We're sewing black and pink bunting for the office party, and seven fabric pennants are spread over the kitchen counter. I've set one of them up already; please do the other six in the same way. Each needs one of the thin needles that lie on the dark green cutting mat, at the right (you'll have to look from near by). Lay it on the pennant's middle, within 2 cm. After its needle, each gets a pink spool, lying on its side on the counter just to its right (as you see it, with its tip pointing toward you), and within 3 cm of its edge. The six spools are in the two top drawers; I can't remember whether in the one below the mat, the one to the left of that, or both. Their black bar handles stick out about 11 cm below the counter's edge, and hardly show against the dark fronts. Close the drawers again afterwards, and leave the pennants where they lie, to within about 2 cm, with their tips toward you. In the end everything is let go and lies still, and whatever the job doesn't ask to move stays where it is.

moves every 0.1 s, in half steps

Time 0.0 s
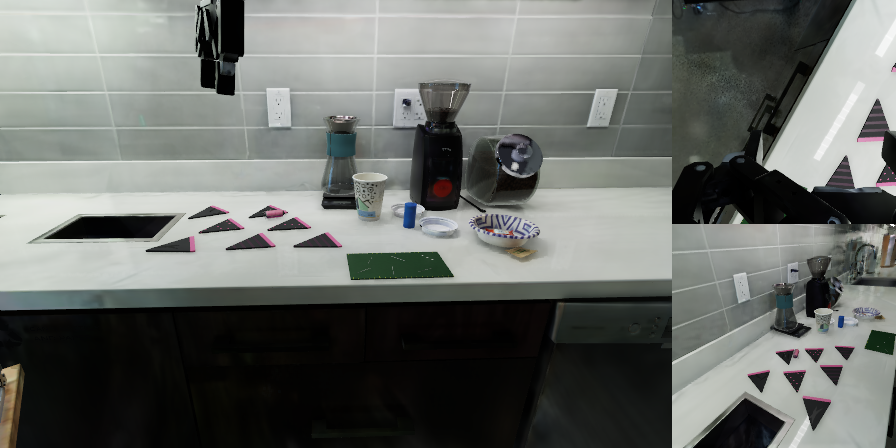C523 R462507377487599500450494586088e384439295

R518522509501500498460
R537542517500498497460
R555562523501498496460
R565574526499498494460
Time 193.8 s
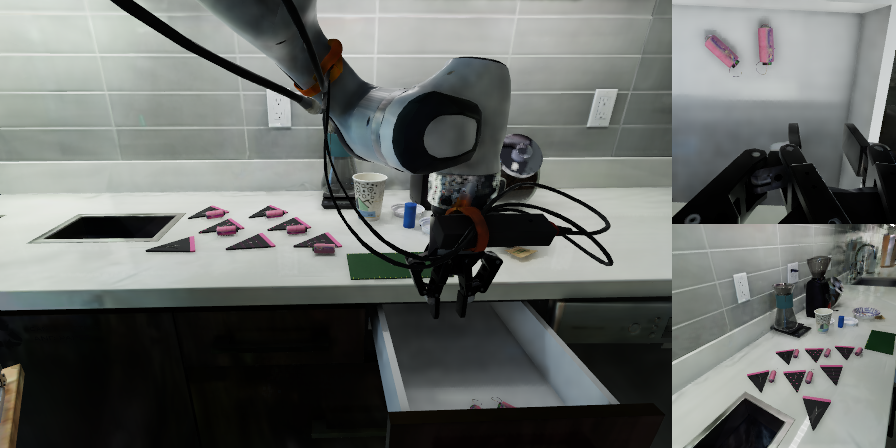C523 R547585362501600497400501493037e447469321

R557548453506496505500
R559550454508496503500
R556556457508494503500
R553564462508494503500
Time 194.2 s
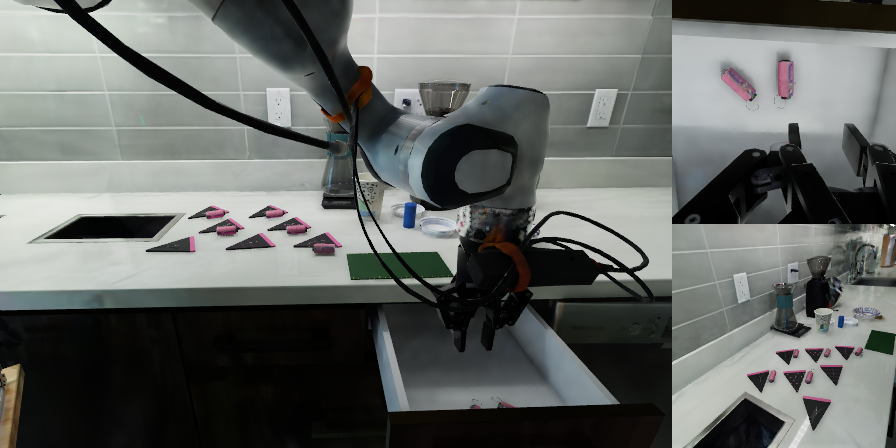C523 R554592354500600497400500491037e452475319

R546574472506496502500
R539584481507498500500
R529584494507498500500
R520578503508498503500
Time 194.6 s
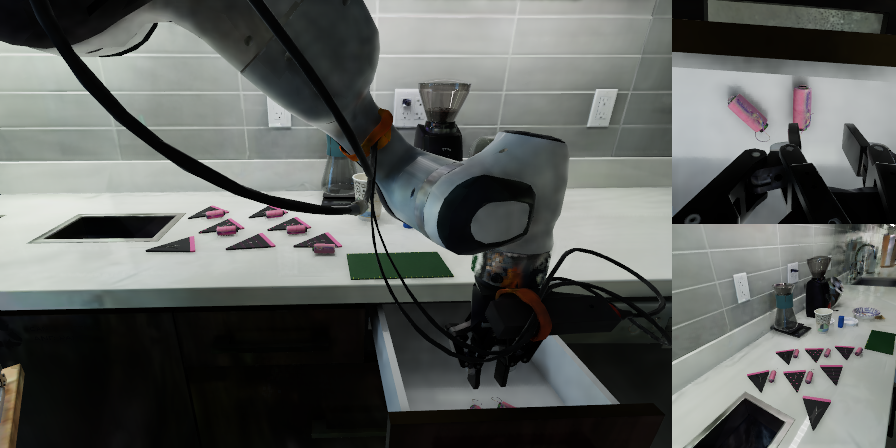C523 R559604348500600497401500490037e457483318

R515566506508498503500
R514540508507498500500
R511530508507500500500
R508524509507500500500
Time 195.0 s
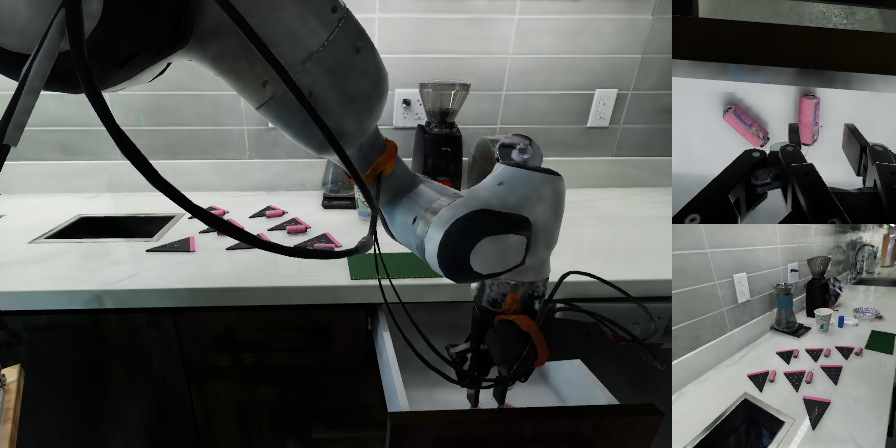C523 R560613348500600497401500489037e460489319

R507524508506500502500
R507524508506500502500
R507522508506500502500
R507522508507500500500
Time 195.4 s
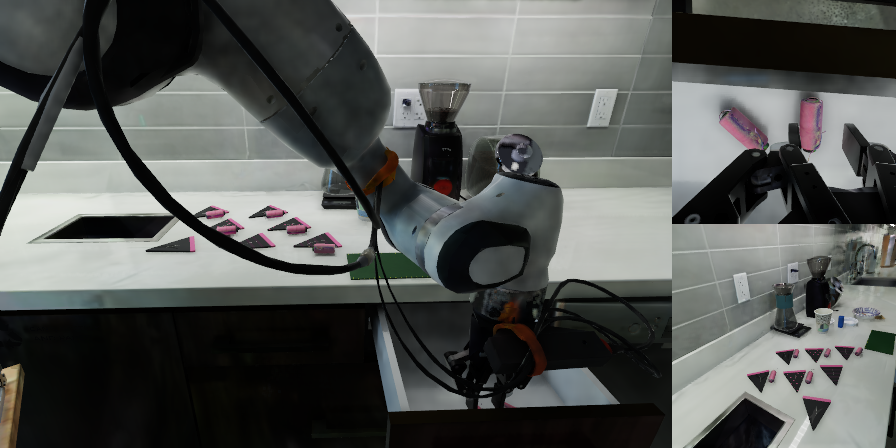C523 R560616348500600497401500489037e461491319

R507520508507500500500
R505520506507500500500
R505514506506500502500
R505508506506500502500
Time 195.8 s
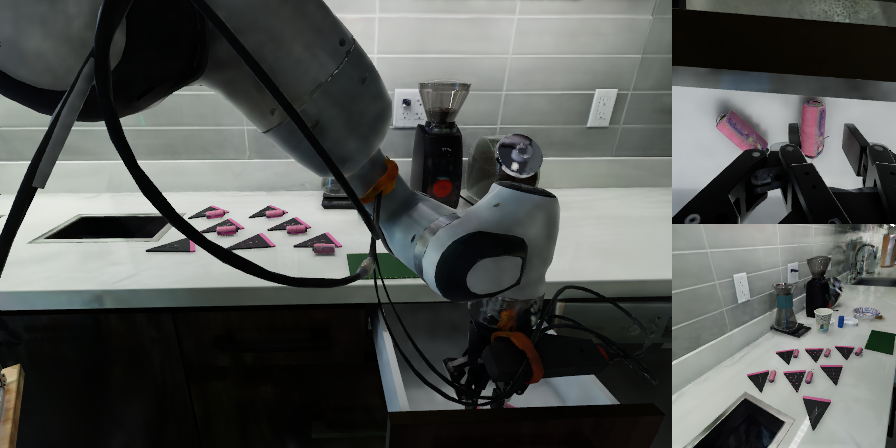C523 R560619348500600497401500489037e462493319

R506504505506500502500
R505500506506500502500
R504500505506500502500
R504500505506500502500
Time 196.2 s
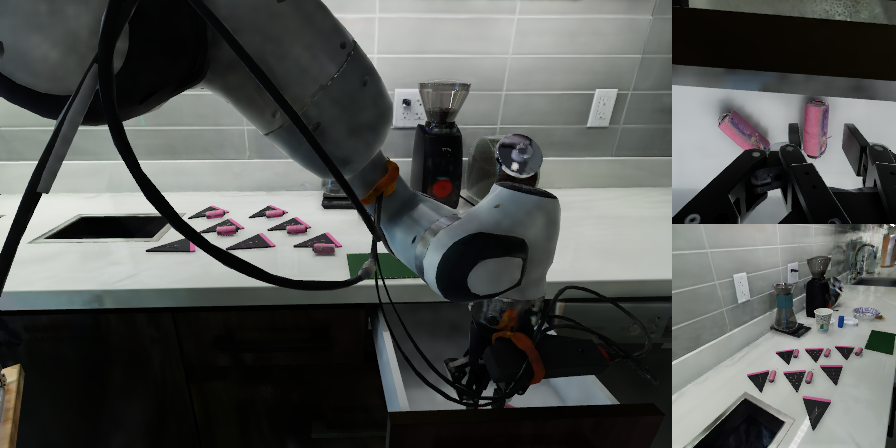C523 R560619349501600497401500489037e462493319

R502502504506500502500
R500502503506500502500
hold
R498500506
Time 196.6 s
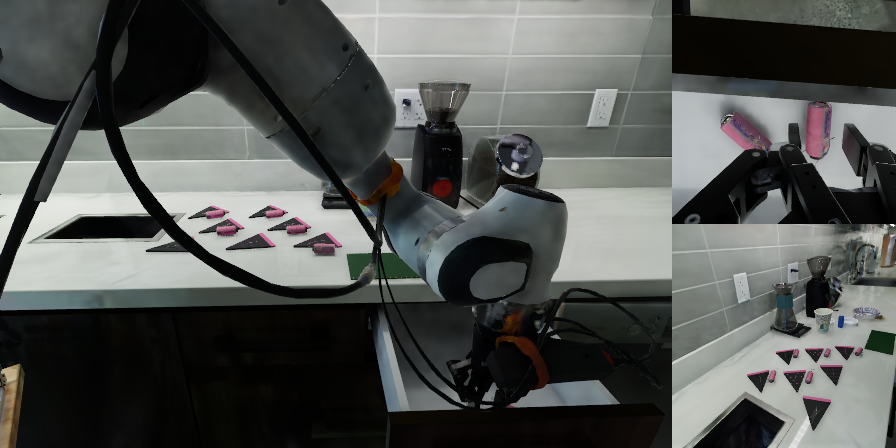C523 R561620349500600499401500489037e462494319

R498498506
R498498503
hold
hold
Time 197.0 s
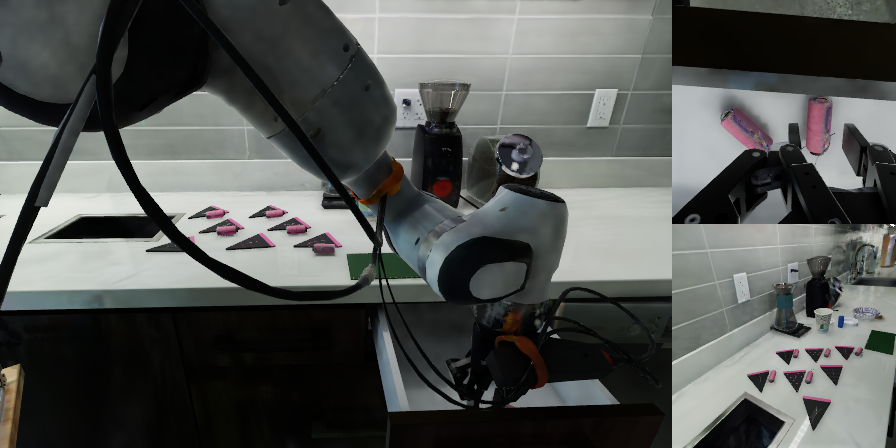C523 R561620349500600500401500489037e462494318

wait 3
R497522500
R496546502499502502500
R498548503
R503542502
R509524504
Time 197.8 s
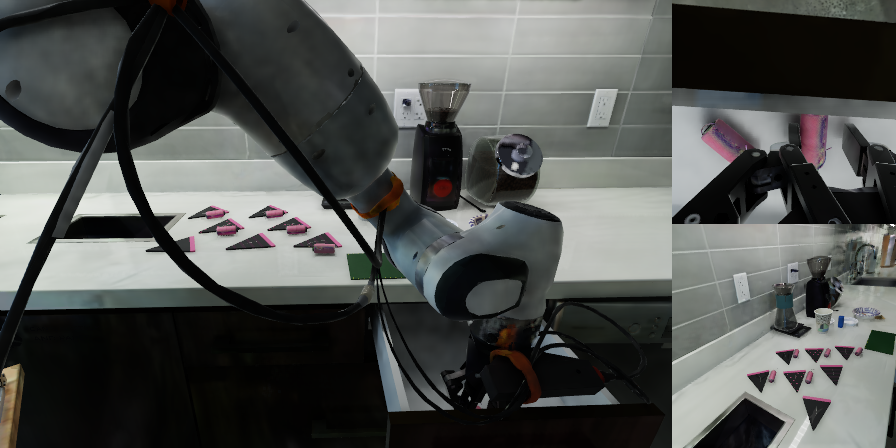C523 R559625349498600500401498489037e463497319

R512510504
R512502504
R510500503
R508500503
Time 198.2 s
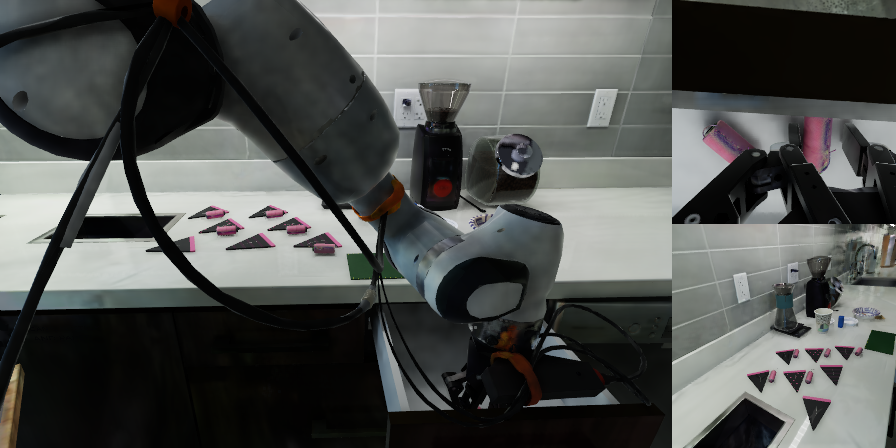C523 R559626349498600500401498489037e464498319

R508502503
R508502503500502497463
R506502502500502497463
R503502502500502497466
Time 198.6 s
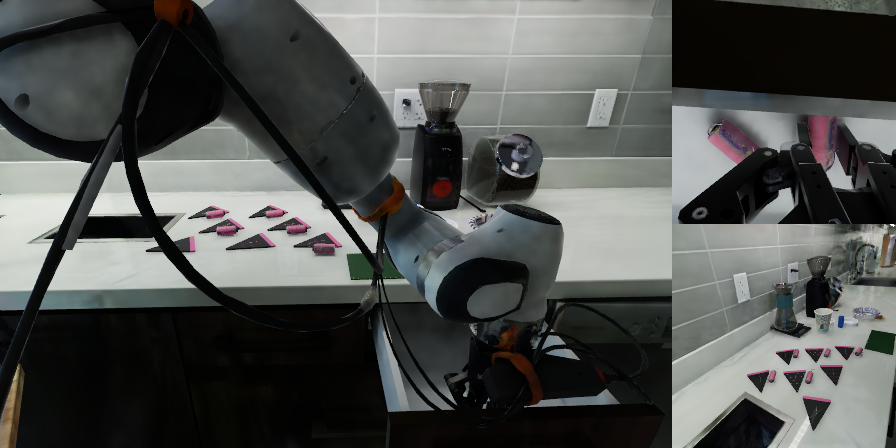C523 R560626349499600500401499489022e464498319

R502502501498502499476
R500502500500502500481
R497502500500502500481
R497502500500502500481
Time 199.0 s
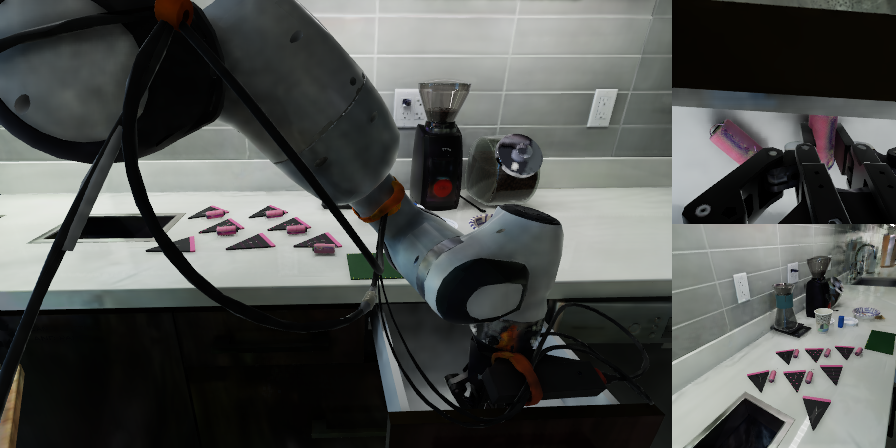C523 R561626349499600500401499490019e464499319

hold
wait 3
R497484500
R497466500
R497420500
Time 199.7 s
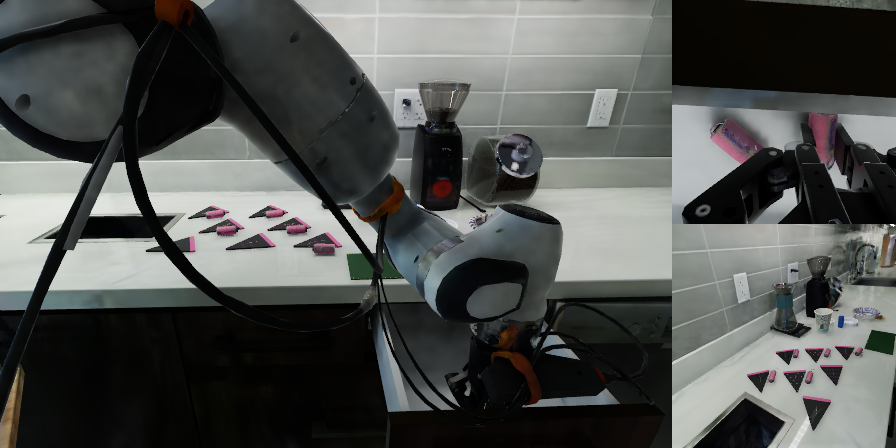C523 R561625350500600500400500490019e463497319

R496374499
R480340507499506502490
R457326515498510506490
R448370509498510506490
